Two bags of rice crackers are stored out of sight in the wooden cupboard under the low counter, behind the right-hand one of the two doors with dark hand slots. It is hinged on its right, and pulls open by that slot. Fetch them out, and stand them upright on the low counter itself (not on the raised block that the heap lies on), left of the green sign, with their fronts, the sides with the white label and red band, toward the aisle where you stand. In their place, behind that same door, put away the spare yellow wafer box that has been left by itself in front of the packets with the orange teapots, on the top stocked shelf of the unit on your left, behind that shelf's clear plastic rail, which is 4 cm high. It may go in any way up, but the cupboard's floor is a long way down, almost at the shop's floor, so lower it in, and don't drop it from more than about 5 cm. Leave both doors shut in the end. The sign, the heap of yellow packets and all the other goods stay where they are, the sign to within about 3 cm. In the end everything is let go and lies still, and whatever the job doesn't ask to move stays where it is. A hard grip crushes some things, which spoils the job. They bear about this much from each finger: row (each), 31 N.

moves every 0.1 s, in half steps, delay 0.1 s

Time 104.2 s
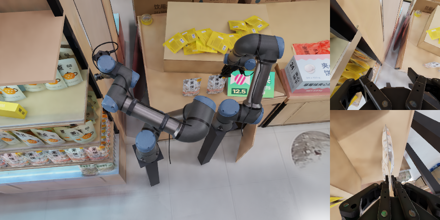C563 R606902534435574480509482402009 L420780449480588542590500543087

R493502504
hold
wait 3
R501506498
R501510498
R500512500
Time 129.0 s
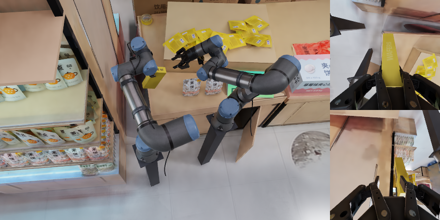C563 R510806489418556491518510402055 L482805471519597513478492597039

R486452422494492515500
R495470451495494509500
R498486479
R502496494
hold
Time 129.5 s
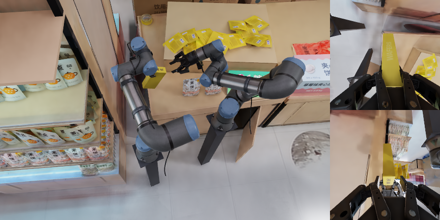C563 R508798476413548485522508403055 L482805471519597513478492597039

hold
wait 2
R488504497500500500516
R476508496500500500516
R469512494500502500515
R471512494
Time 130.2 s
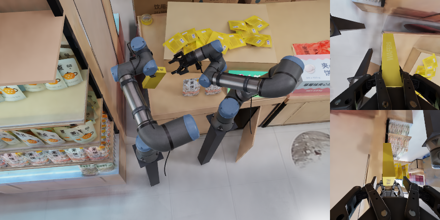C563 R505798475413548485522509403070 L482805471519597513478492597039

R471512494
R472512497
R474510497
R484506498
R484504498
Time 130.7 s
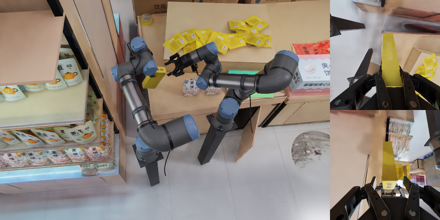C563 R499801474413548485521508403071 L482805471519597513478492597039

R484504498
R480506497
R482504497
R484504498
R486504498
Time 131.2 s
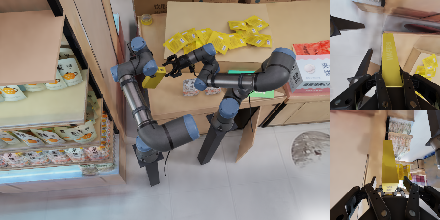C563 R496802473413548485521508403071 L482805471519597513478492597039

R486502498
R488502499
R488502499
R490502499
R490502499
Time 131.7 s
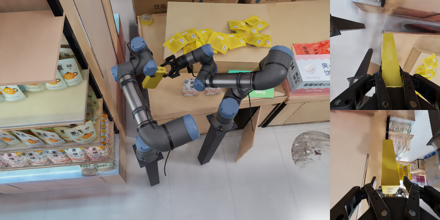C563 R493803473413548485521508403071 L482805471519597513478492597039

R492500500
R492500498
R494500498
R494500500
R494500500
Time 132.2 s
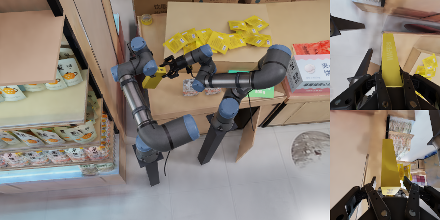C563 R492804473413548485521508403071 L482805471519597513478492597039

R494500500
R494500498
R494500500
R492500500
R492500500
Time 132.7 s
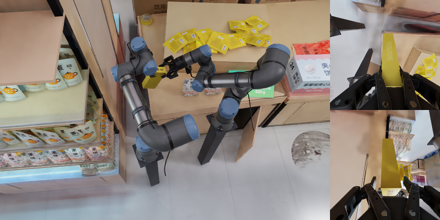C563 R491804472413548485521508403071 L482805471519597513478492597039

R492500498
R494500498
R496500501
R498500501502500501460
R498498501502500501460
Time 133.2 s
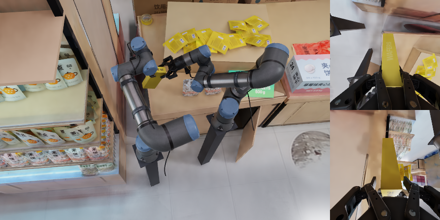C563 R489805472413548485521508403071 L482805471519597513478492597039

R498498499502500501460
R500498500500500500460
R500498500500500500460
R500498500500500500460
R500498500500500500460
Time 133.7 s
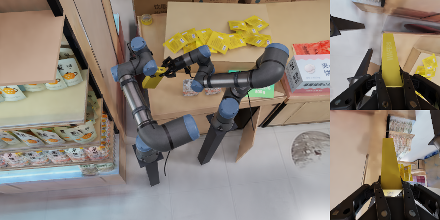C563 R489805472413548485521509403042 L482805471519597513478492597039

hold
hold
hold
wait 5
L500500500500500500531
L500500500500500500531
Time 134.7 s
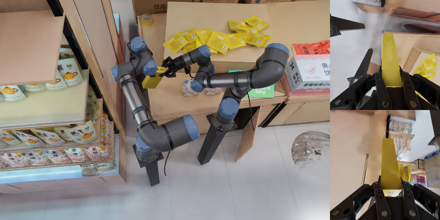C563 R489805472414548486521509403042 L482805471519597513478492597039

L500500500500500500531
L500500500500500500523
L500500500500500500511
hold
hold
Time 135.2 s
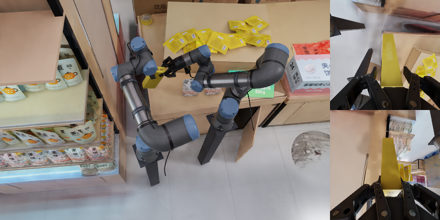C563 R489804472413548485521509403042 L482805471519597513478492597070

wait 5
L496490499
L491478495
L487470494
L485470494
L486470496
L486470496
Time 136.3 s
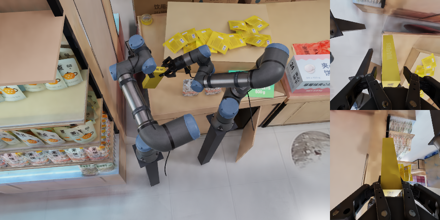C563 R489804472413548485521509403042 L480800470519597513478492597070

L487470494
L485470494
L485470494
L486470496
L487470494
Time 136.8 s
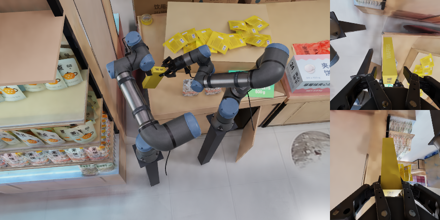C563 R489804472413548485521509403042 L477793468519597513478492597070

L487470494
L490482497
L496492499
hold
hold
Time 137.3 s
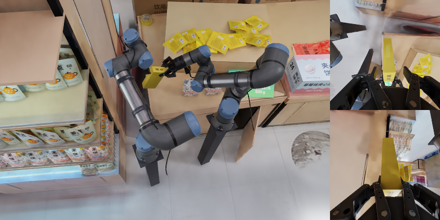C563 R489804472413548485521509403042 L475788468519597513478492597070

R502508507
R514528525498504493490
R532558548495510486490
R555592571490516476490
R578618586486520474490
R605638595482524468490
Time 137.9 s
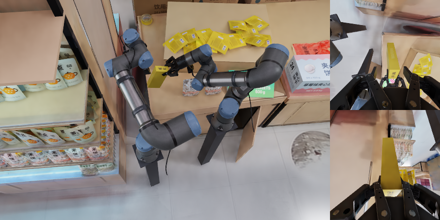C563 R496815482417555489515504401042 L475788468519597513478492597070

R632650594476528467490
R655658584468532466490
R675660564461534469490
R690658539456536471490
R696648512452538477490
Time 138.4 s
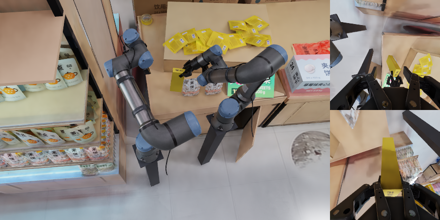C563 R529850501432573492490480403042 L475788468519597513478492597070

R693634482448540484490
R682618456446542492490
R663602433445542497490
R639584417448542502490
R612566408452542508490
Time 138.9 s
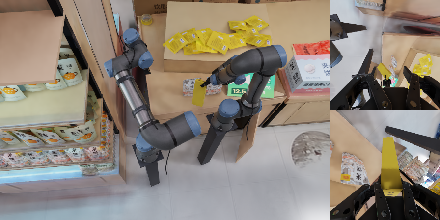C563 R570877494435574482458446427042 L475788468519597513478492597070

R587548408457540513490
R565536412463538515490
R546524421467532514490
R530516436474528514490
R519508451480520511490
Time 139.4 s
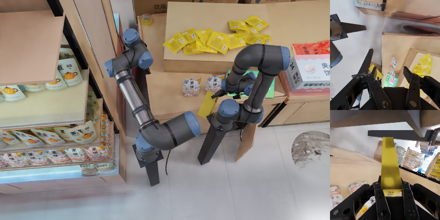C563 R588887475423561483448424462042 L475788468519597513478492597070

R510504470490514508490
R502502484495506503490
R499502496
hold
hold
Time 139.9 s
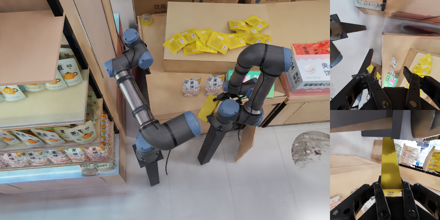C563 R590888470419557485449419471042 L475788468519597513478492597070

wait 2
R502502501
R508510508502504501490
R521520522502508501490
R534534536504514499490
R546546546504516499490
R557562549507520498490
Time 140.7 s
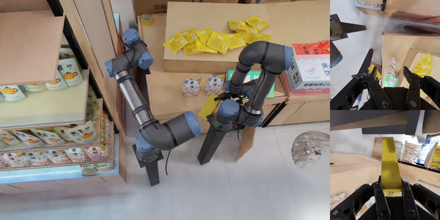C563 R594892474418557491447419473042 L475788468519597513478492597070

R568576548507524498490
R578590542509528498490
R584604533509530498490
R589616522509530496490
R587626507507532496490
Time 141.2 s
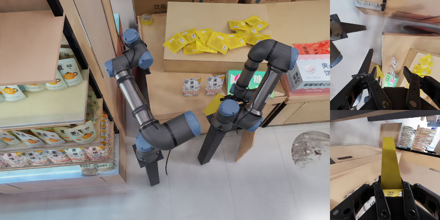C563 R610911484419558511441422479042 L475788468519597513478492597070

R586636490508534494490
R576642473508534494490
R565644458508534494490
R550642445508532494490
R534638437508532494490
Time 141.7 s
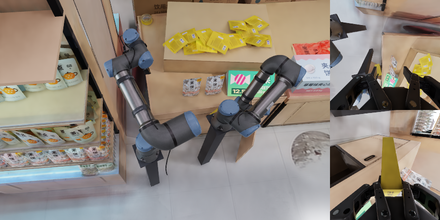C563 R628943479428560535434426491042 L475788468519597513478492597070

R516630432508530494490
R500620432506528493490
R489606435504526495490
R479592440504524495490
R474576449504520495490
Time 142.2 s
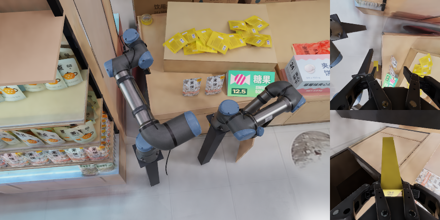C563 R630970464441561553429429503042 L475788468519597513478492597070

R474560460504516495490
R479542471501512496490
R486526482501508498490
R494512492
R499504498
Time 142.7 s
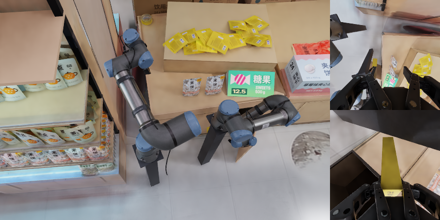C563 R625981457449562560428431510042 L475788468519597513478492597070

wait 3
R502506501
R509524505499496498490
R518550509496494493490
R527580516495490488490
R533602523494488484490
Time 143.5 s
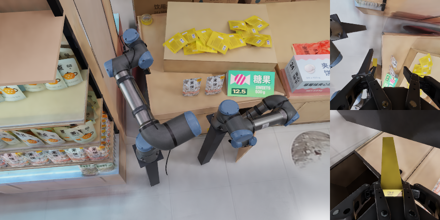C563 R627987458450564558426433509042 L475788468519597513478492597070

R541620532493484481490
R547634542491484479490
R552644552492484475490
R554648562493484471490
R555648573496484470490
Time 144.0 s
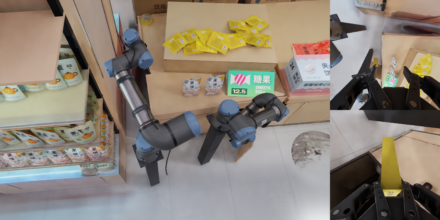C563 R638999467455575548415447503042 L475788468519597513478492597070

R552644583498486470490
R548636592502486469490
R541624600505488468490
R533610606506490469490
R522594610510492472490
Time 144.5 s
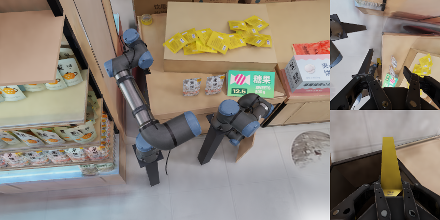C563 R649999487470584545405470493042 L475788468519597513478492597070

R513578611511492474490
R504562609515494477490
R497548603516494479490
R489534592517496482490
R486524581514496485490
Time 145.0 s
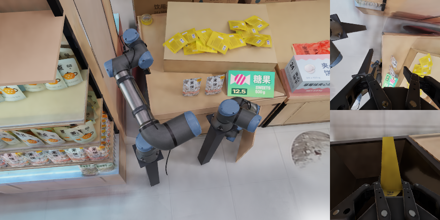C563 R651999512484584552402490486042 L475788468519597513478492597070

R483514570514498487490
R485508556513498491490
R485504539510500494490
R491502525505500497490
R495500511
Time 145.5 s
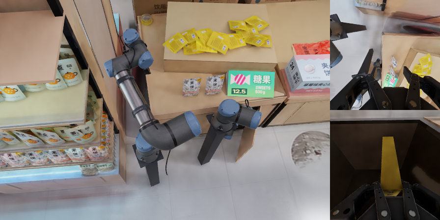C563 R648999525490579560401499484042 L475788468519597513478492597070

R499498504
hold
hold
R501498504
R501498504
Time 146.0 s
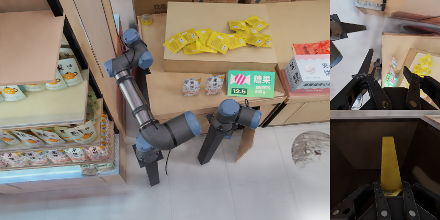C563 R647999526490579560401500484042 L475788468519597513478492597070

hold
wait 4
R500504500
R500508500
R501510498
R499510496
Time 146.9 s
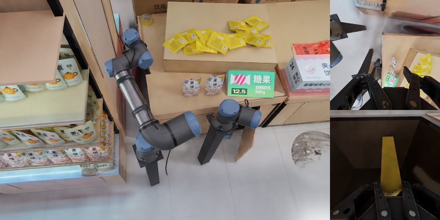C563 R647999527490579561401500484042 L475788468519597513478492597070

R499510496
R499510496
R499508496
R499506498
R499506498
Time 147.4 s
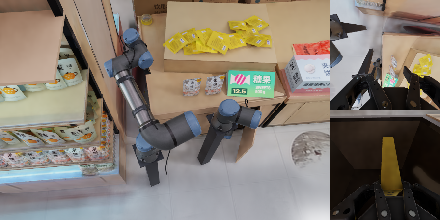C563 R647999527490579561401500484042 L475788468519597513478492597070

R499508496
R499508496
R499508496
R499508496
R499508496
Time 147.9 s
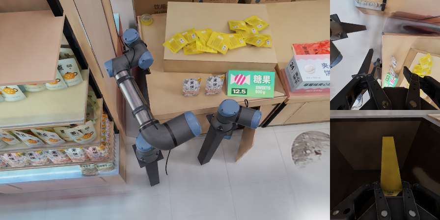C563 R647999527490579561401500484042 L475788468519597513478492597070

R499508496
R499508498
R499506496
R499504496
R499502496
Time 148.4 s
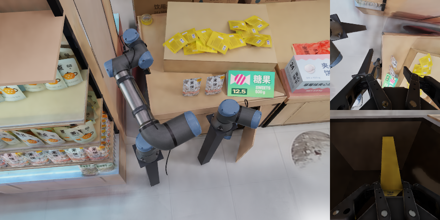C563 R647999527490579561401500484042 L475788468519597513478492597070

hold
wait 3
R501502498500500500528
R500502500500500500528
R500500500500500500528
R500500500500500500520
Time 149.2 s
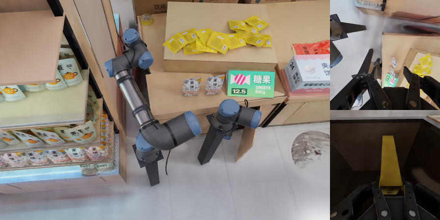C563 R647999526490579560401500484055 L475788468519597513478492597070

R500500500500500500507
R501498504
hold
hold
hold
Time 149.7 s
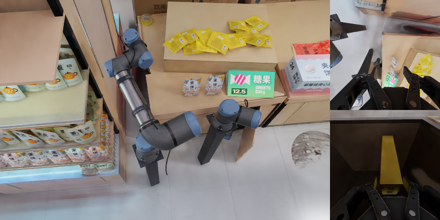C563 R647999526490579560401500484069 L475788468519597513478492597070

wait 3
R502490494
R503480488
R503472482
R503472482
R503474480
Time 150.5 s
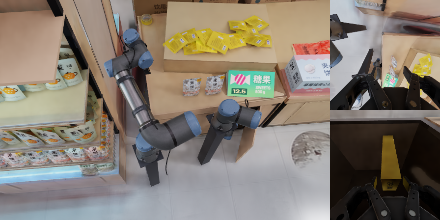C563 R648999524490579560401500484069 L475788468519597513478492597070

R502480486
R502480486
R502478486
R503474480
R503472482
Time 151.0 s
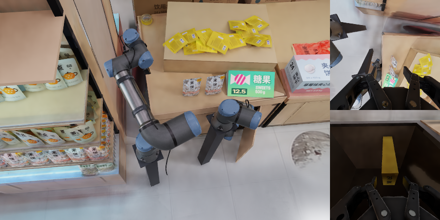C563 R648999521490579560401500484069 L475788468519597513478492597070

R503472480
R502480486
R500490492
hold
hold
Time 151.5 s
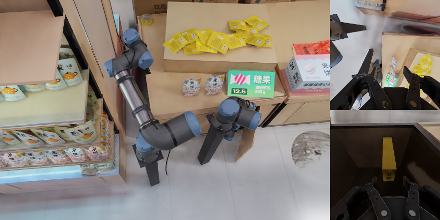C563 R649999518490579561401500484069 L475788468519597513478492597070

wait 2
R502498499
R512488495499500502500
R525472490497502503500
R540454482496504505500
R551436474496504507500
R559416464495504509500
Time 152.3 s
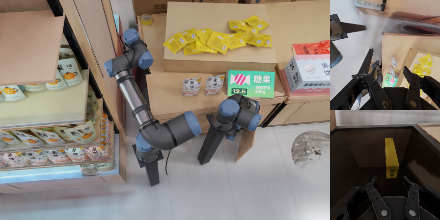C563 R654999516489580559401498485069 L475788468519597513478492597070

R563398453497506512500
R563378443498508514500
R560362431500508515500
R555348422502510515500
R544338415505510514500
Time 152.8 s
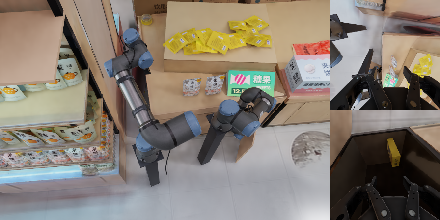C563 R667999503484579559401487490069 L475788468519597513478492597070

R535330410506512514500
R520328410509512513500
R510332411511512513500
R499344419511512511500
R494358430510510509500
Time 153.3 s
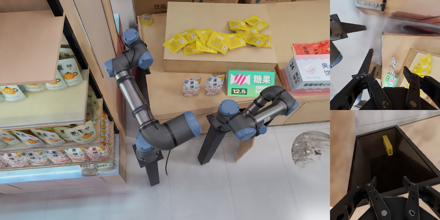C563 R673987483481573565403477498069 L475788468519597513478492597070

R491382444509510506500
R491410458507508504500
R493446473505504504500
R497478489
R499496498
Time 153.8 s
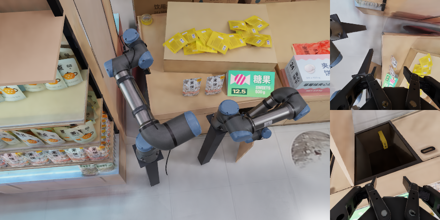C563 R671965473482569570404473502069 L475788468519597513478492597070

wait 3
R502502499499500498500
R512510495497496495500
R524520488496492493500
R538528483495486488500
R548532476494480486500
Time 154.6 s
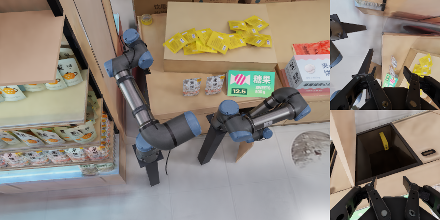C563 R674967471482570569403476499069 L475788468519597513478492597070

R556536470492476483500
R562538463493472481500
R567534458493468481500
R568530454495464482500
R568522450496464484500
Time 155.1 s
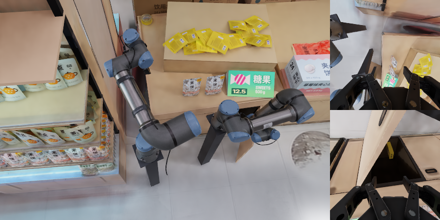C563 R686976463478577560403488479069 L475788468519597513478492597070

R562516446496464484500
R559506443497464487500
R553500444499464489500
R548494447500466492500
R540490453502470494500
